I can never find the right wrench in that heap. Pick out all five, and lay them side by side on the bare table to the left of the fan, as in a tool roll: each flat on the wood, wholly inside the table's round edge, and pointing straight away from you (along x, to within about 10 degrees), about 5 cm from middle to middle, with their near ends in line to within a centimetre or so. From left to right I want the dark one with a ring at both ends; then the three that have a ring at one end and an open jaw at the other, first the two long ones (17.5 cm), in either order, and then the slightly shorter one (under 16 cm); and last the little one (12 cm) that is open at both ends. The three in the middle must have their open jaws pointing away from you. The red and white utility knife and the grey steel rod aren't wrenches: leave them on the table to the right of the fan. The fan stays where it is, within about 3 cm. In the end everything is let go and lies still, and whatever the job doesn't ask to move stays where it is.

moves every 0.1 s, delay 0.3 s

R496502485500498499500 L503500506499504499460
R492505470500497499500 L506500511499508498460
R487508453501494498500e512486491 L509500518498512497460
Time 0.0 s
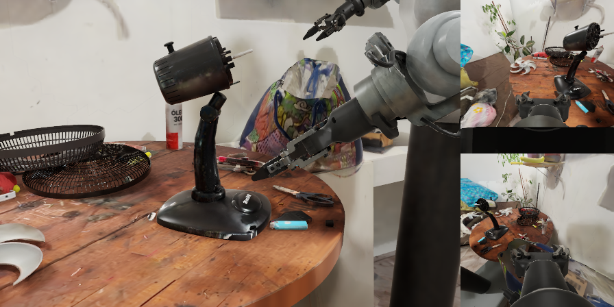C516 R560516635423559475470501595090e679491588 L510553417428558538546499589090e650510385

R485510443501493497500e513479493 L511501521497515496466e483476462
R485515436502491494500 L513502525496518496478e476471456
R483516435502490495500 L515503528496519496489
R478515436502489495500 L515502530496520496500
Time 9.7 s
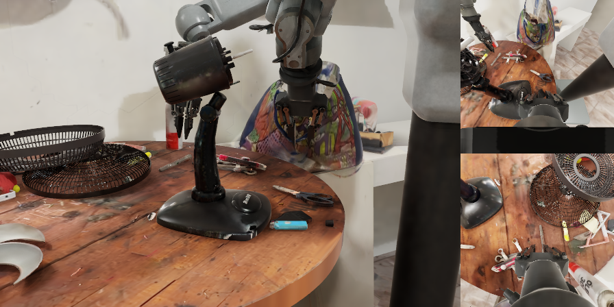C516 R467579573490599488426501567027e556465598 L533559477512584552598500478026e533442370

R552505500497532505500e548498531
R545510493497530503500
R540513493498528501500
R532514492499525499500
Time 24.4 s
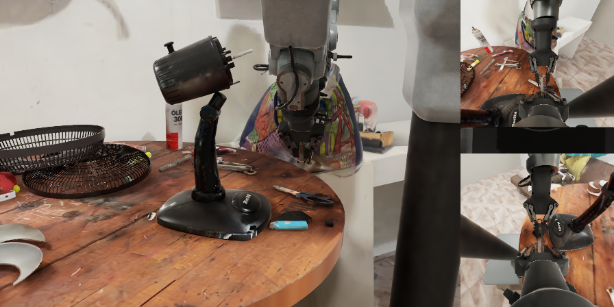C516 R540576504488585449403500523026e563440600 L538575500514579560598499478012e514458390

R499490511
R498479521
R484477538503501500500 L495498485501494500490
R473480550506501500500 L489497470502488500490
R461490557507501500500 L484496453503482499490
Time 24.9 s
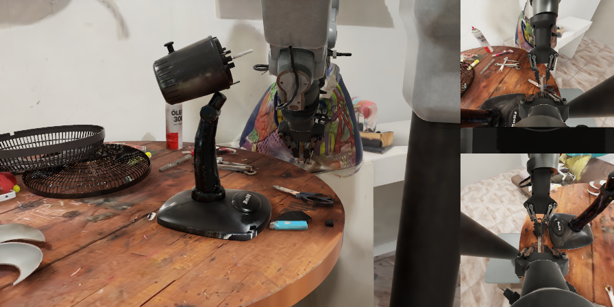C516 R540574506489585449402501522026e565438601 L538575500514579560598499478012e515458389

R457498557507501500500e512494504 L480494445504479500490
R455506556508501500500e501502502 L476495440504476500490
R455508553508501500500 L475495442505476500490
R457513552508500499500 L471497443505476501490
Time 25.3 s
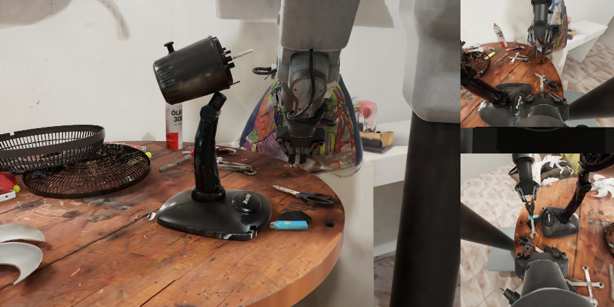C516 R530568525492589455402501521026e575429603 L532574485501576565600500498012e528458372

R458515551507500499500 L467497444504475501490e597529462
R459519551507500499500e480517495 L462499445504474501490
R460521551507500499500e480521495 L457500444504474503490
R465522544505500499500 L455503448503475503490e547521496
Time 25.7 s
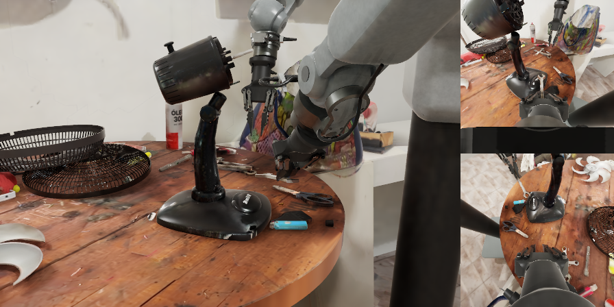C516 R513572547493593465402500522026e572431602 L520572461478572566594499533012e561463349

R469523541504500499500 L452505450503476503490e531521499
R475523535 L446506458504476504490
R479522530 L443509461502477504490
R485518522 L443514467501479503490
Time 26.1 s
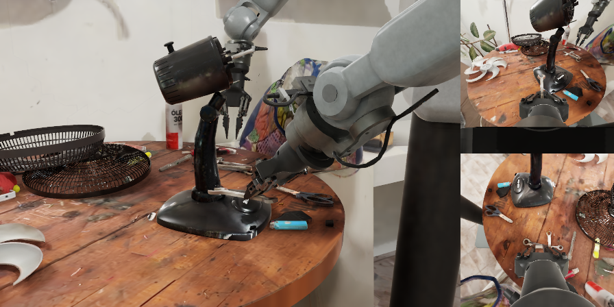C516 R498580566494596472402500521026e564438600 L503573439452567556576499565012e583470344

R489515517501500500500 L442517470501480503490
R494509508 L446525471499483503490
R499504502 L450531475499484503490
L458533480499487502490
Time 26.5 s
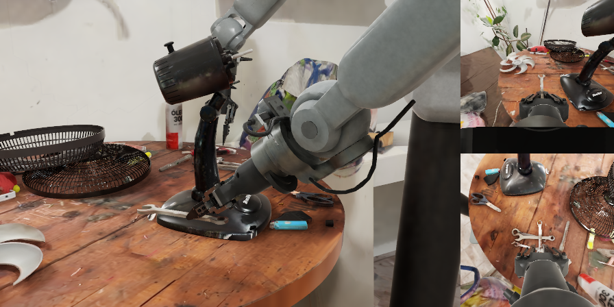C516 R490587578494596474402500522026e558446598 L478576425431561540548497588012e565465348

L465534486500490502490
L476532490499494502490
L483530494499497501490
L490523497e491520510
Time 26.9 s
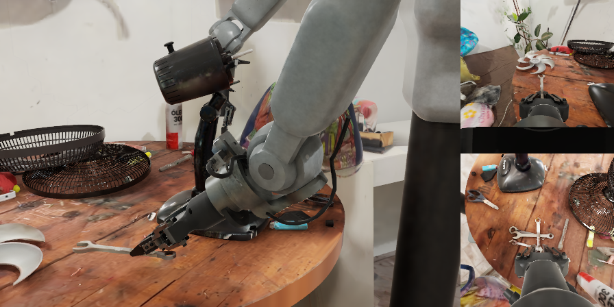C516 R489589579494596474402500522026e557448597 L459588416422558523527498596011e538464362

L494516500e495515507
L497507500
L498501501
hold
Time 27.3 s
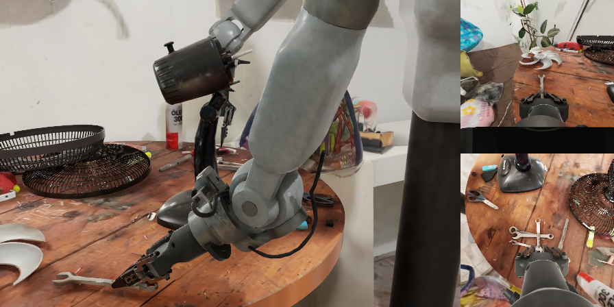C516 R489589579494596474402500522026e557447597 L453599414420558519522499597011e530472368

hold
R499511498 L499500501500500500515
R498521496 L499500501500500500515
R500525495 L501490501500500500512
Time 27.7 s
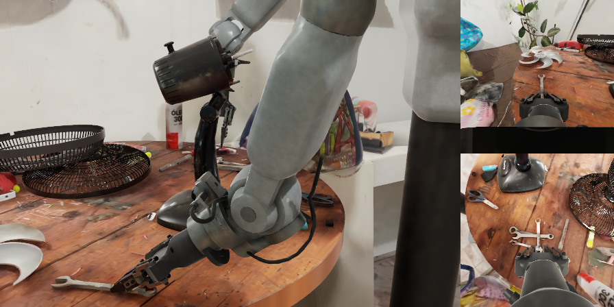C516 R490589579494596474402500521026e557448597 L453600414420557519523499597012e530473369

R500523495 L503480499
R499517496 L507473499
R499512498 L512471499
R498505499501500500474 L513476500
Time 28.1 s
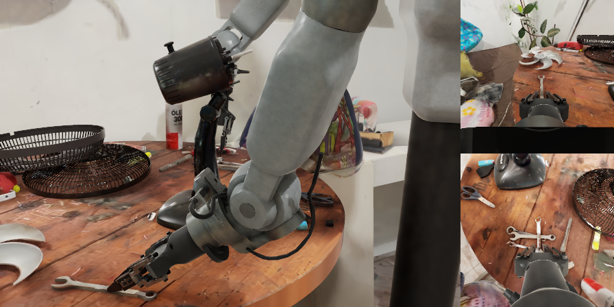C516 R489595578494596474402500521026e555452596 L453599414420557519523500597024e530472369

R499501500501500500474 L513481500
R499500501500500500485 L508490501e515498489
R499500501500500500487 L503497501e507502495
R499500502500500500487
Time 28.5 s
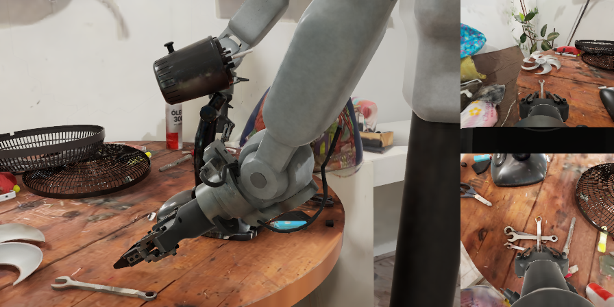C516 R489600576495597475402500521015e553456595 L457587413420557519523500597024e538465361

R499500501500500500487
hold
hold
R501485500 L513494506500505499500
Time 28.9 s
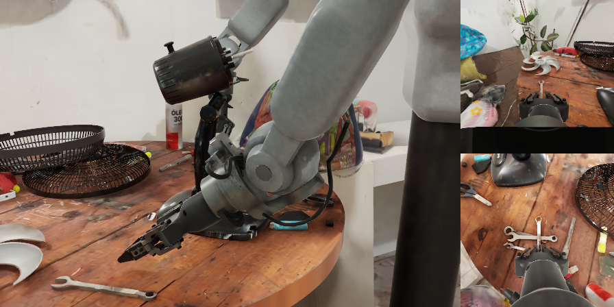C516 R489600576495597475402500521014e553455595 L458586413420557519523499597024e542465359

R502470499 L525489511499511498500
R505451497 L539484517499517496500
R511441492 L546479523499522496500
R522444481498500502490 L549477527499523496500
R531451474497501502490e544467522 L548476530499523496500
